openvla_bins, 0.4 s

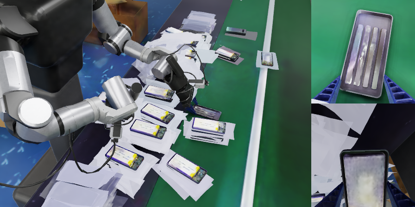R -170 52 1118, -21 31 93, -98 -6 -20, 65. L 196 24 1340, 59 69 43, -22 64 -73, 68. Camera 905, 0 -75 -66

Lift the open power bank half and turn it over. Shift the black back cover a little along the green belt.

140 105 121 159 131 157 124 128 128 127 128 128 128 212
